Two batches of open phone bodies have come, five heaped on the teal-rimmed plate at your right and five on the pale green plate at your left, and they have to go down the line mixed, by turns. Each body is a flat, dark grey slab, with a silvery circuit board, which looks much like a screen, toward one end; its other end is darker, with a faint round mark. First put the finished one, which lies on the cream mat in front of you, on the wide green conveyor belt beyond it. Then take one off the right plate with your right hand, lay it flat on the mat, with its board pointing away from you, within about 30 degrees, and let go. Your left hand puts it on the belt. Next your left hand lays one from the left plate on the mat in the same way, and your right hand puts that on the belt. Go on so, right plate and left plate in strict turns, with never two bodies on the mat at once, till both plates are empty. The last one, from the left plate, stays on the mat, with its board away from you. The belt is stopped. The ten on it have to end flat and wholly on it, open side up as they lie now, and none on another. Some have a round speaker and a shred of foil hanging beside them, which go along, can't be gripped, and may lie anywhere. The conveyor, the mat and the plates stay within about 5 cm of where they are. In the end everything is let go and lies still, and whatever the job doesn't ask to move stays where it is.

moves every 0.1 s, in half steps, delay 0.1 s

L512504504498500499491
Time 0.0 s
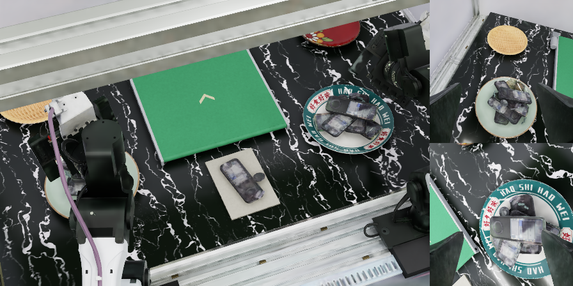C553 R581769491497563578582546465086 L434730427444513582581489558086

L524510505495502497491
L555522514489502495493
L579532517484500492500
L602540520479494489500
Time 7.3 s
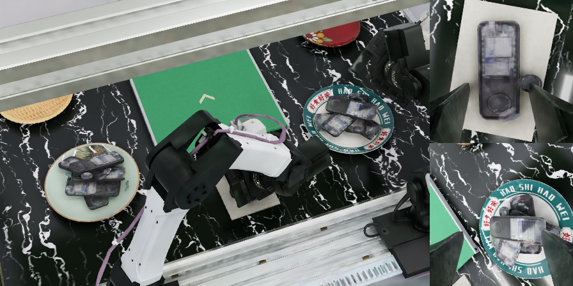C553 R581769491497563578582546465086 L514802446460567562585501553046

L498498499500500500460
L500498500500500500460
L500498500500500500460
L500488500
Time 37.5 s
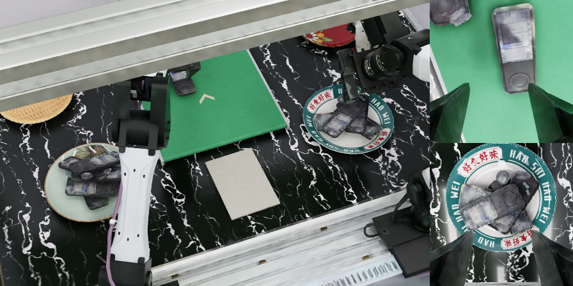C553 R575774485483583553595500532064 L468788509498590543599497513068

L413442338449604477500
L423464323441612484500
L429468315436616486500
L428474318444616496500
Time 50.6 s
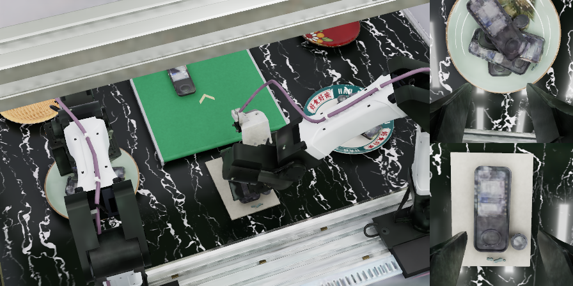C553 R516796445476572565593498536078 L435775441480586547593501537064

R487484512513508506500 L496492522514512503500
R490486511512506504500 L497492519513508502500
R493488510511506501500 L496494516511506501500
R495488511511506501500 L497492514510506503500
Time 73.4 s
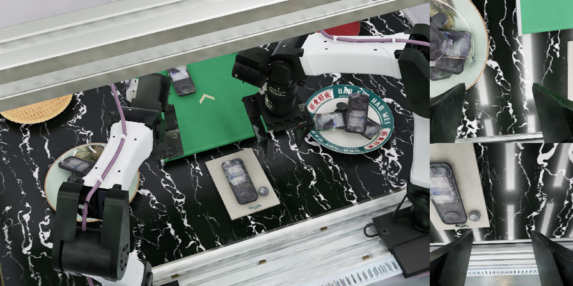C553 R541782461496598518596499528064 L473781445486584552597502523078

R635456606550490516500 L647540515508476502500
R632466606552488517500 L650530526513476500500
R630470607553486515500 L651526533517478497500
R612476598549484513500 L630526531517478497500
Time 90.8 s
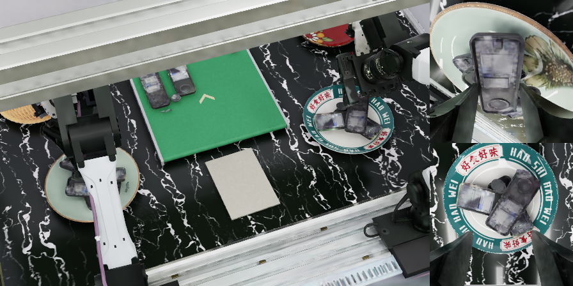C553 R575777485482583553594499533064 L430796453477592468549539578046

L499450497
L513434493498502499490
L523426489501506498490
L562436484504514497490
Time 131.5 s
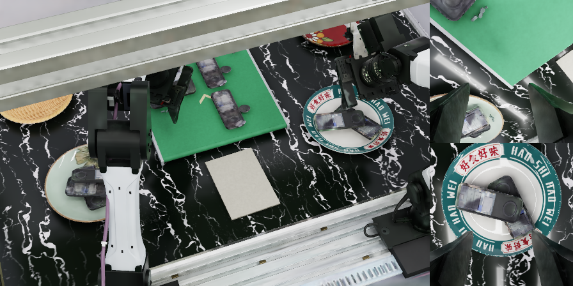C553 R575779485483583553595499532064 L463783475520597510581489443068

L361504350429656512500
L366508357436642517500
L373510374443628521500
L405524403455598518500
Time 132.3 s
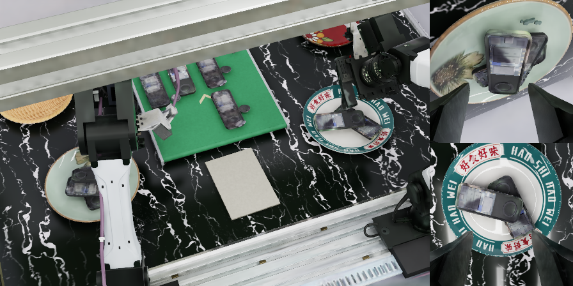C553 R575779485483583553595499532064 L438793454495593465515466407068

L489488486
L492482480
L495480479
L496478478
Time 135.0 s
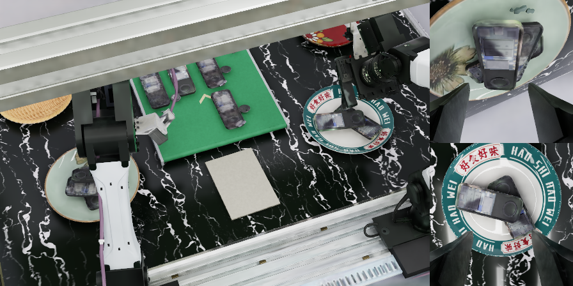C553 R575779485483583553595499532064 L437793450494592462512463408068

L497540487493500496500
L496538494
L496534500
L496528503
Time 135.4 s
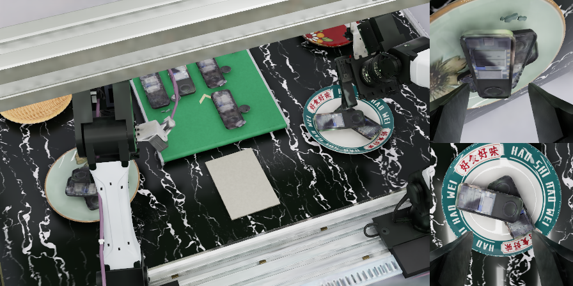C553 R575779485483583553595499532064 L437795448494592461512461409068

L496526503
L496522503
L496522503
L496522503
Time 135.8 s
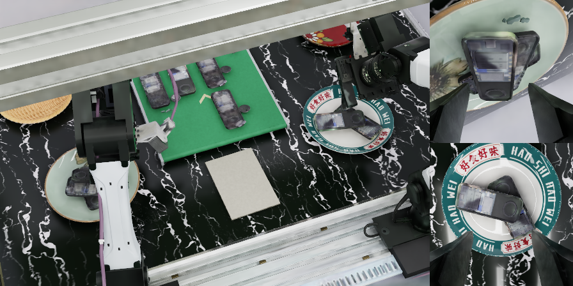C553 R575779485483583553595499533064 L437795449494592461512462408068

L497520501
L497520501
L500516500
L502510501
L503504499
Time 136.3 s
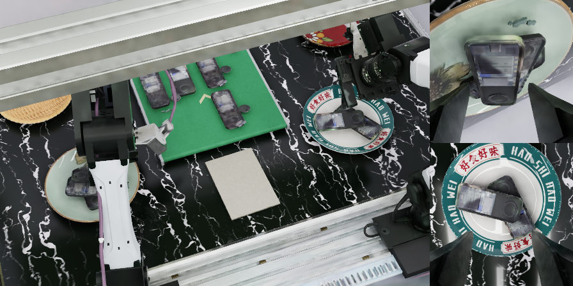C553 R575779485483583553595499533064 L436798449495592460512461409068

L503502499
L503502499
L502502501
L503502499
L503502499
L503502499
L502502501
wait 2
L502502501500498500460
L502502501500498500460
L501500498500500500460
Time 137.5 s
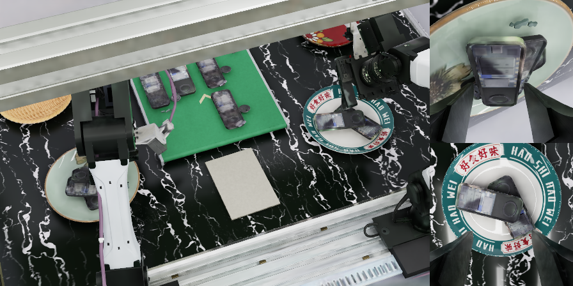C553 R575779485483583553595499533064 L437798449495592460512461409046

L499496497499500502460
L499496497499500502460
L498498499499500502460
L500490500
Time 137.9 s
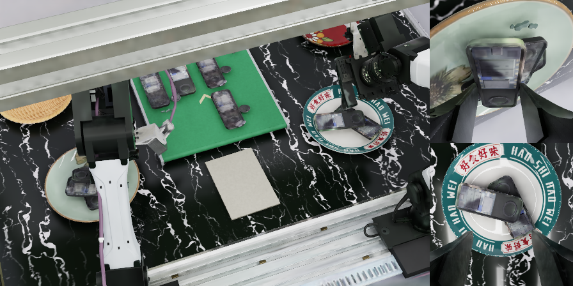C553 R575779485483583553595499533064 L437798449496591460512460409046

L498484499
L498464499
L498444499
L510422498502494501490
L517406502504488502490
L552408499510464503490
L582414496515442505490
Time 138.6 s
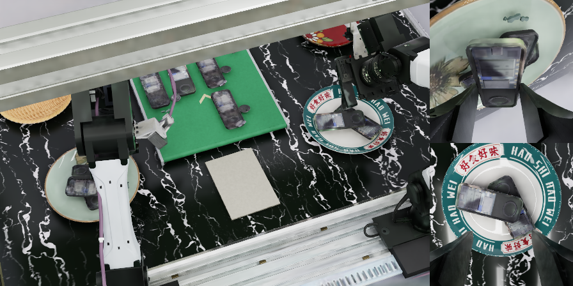C553 R575779485483583553595499533064 L438793449498591459515460410046

L628430495521414508490
L663442496529392510490
L680456498533374514490
L685470501534362517490
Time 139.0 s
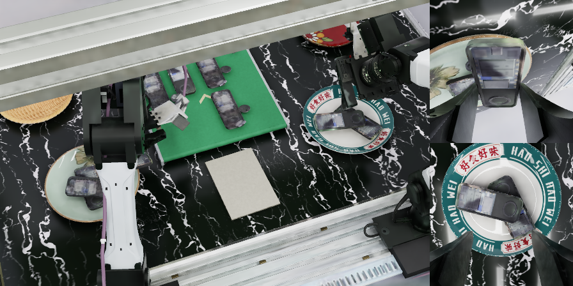C553 R575779485483583553595499533064 L457788448508594467551468420046

L679486509534352521490
L676498519535346524490
L668506522533346528490
L666508525532348530490
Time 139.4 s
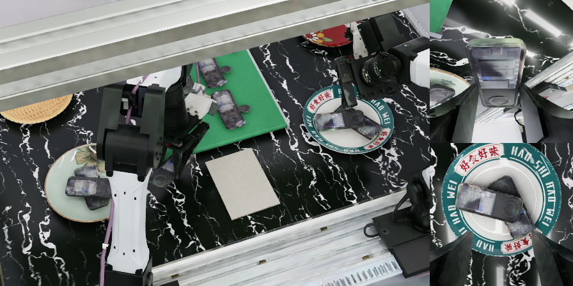C553 R575779485483583553595499533064 L483791445509598481592484465046

L657506530530362529490
L645506532530376526490
L624508533523400521490
L603512536519422516490
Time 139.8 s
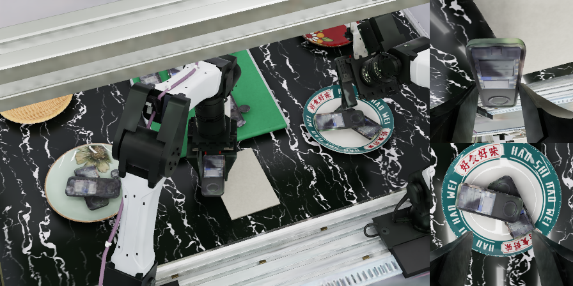C553 R575779485483583553595499533064 L504794443503599490599498512046

L576518540517444511490
L559518538519458507490
L538518537520472505490
L530518535519482503490
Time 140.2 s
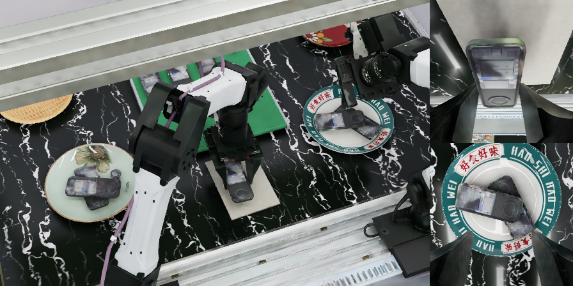C553 R575779485483583553595499533064 L510799444501600490596502529046

L521518533519490503490
L514518530517492502490
L511516523514494503490
L508512520513496502490
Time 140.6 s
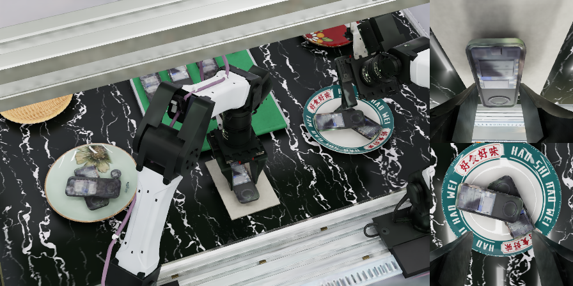C553 R575779485483583553595499533064 L512802446501600493595501532046

L508508520513498502490
L506504519513498502490
L506500519512498504490
L505500516512498504490
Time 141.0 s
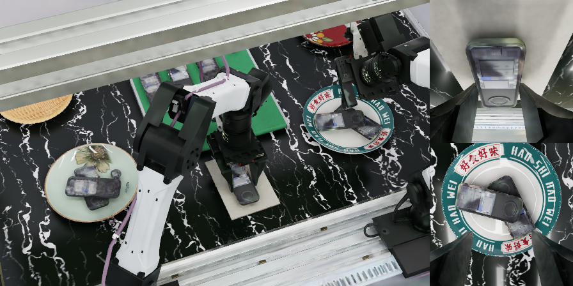C553 R575779485483583553595499533064 L512803446501600493595502533046

L505500516512498504490
L505500516512498504490
L505500516510498503490
L505500516511498501490
L505498516509498500490
L505498516507498499490
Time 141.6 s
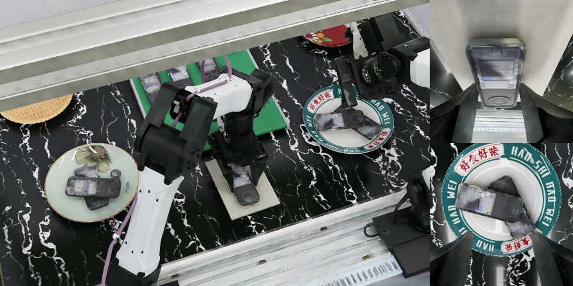C553 R575779485483583553595499533064 L512803446499600494594503533046

L504498515508500497490
L504498515506500496490
L498496499
L495492488493500501490
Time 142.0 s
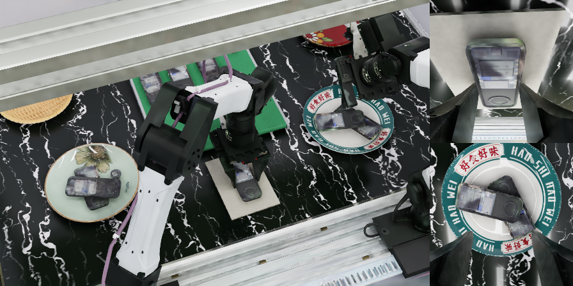C553 R575779485483583553595499533064 L514804450500600501594499533046

L495492484493500501490
L496492485493500501490
L497494487493500501490
L496494489
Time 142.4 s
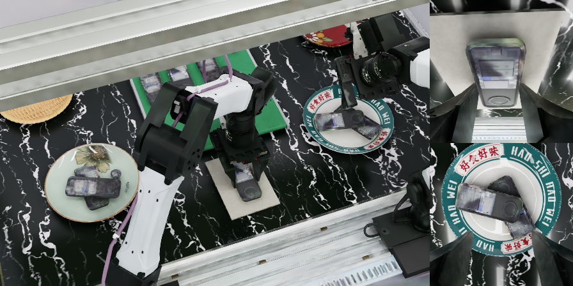C553 R575779485483583553595499533064 L513804449499600499594501533046

L499494493
L504494497
L504494500
L503494499
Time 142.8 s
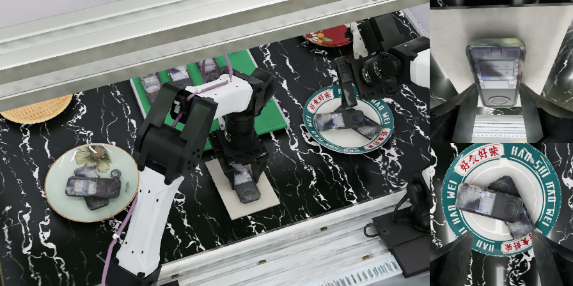C553 R575779485483583553595499533064 L513804448499600498594502533046

L503496504
L504496506
L504498509
L504500506
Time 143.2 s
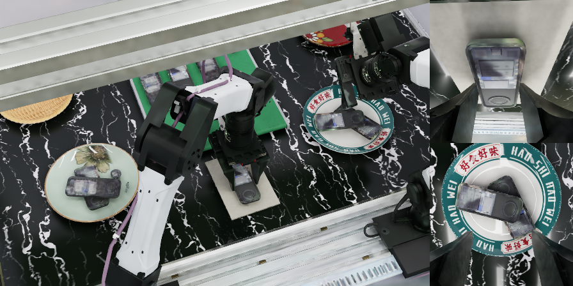C553 R575779485483583553595499533064 L513803448499600497594502533046

L502502505
L501502503
L500502504
L501502503
L503502504
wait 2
R500500500500500500514 L499500502503500499519
R500500500500500500514 L500500500503500499519
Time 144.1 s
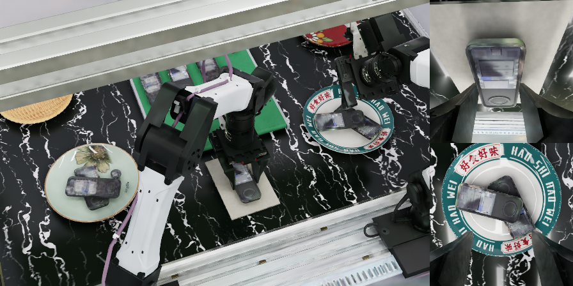C553 R575779485483583553595499533072 L513803448499600497594501533054

R500500500500500500511 L500496500500500500518
L499494497
L497476496
L499460497
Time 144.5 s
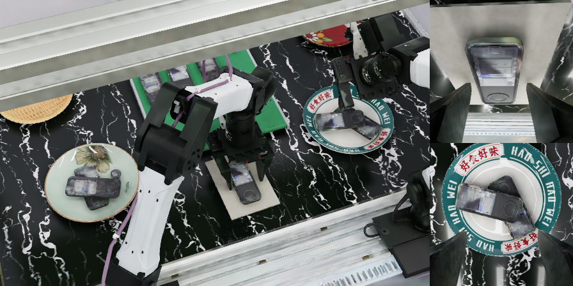C553 R575779485483583553595499533078 L513803449500600498594501533064

R487502494 L487436498502500501500
R476502486 L476418495505500503500
R446506469 L437408488512500504500
R424510455 L403402489521502508500
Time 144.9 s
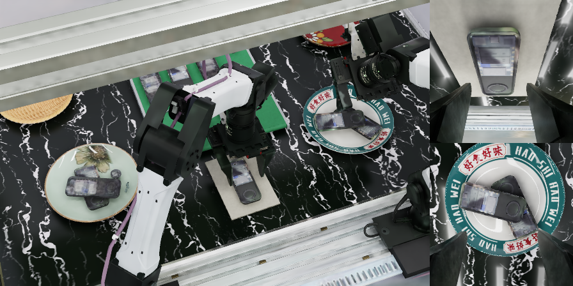C553 R571779483481583552594500535078 L513796448501600499594500533064

R397516437 L355412490530500513500
R385522431501510498500 L320432484532500521500
R377528429501516498500 L306454481533502523500
R373524436504520500500 L306466490538506523500
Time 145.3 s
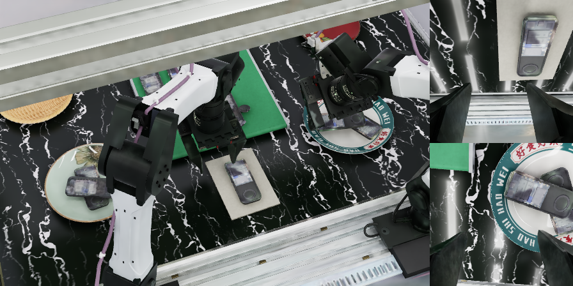C553 R552783470478585548590499543078 L491783446497599513593498537064

R370522442508524502500 L310476499542508523500
R369524444510524503500 L311480502544510524500
R373530445512522504500 L314486505544510524500
R377532447511522505500 L315488508544512524500
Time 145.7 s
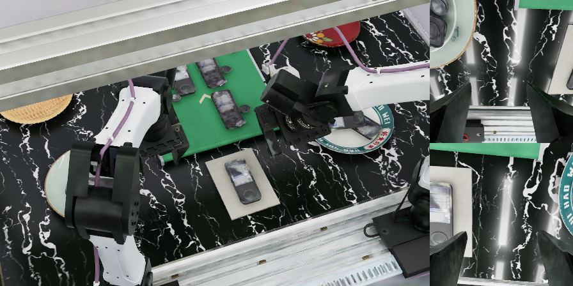C553 R530787457479585549591499541078 L462779443490594532592497539064

R399532461512520504500 L336494510540514522500
R417532470510518503500 L361498513537516521500
R451526487510516503500 L409502517528518516500
R476520499509514500500 L443504521522518513500
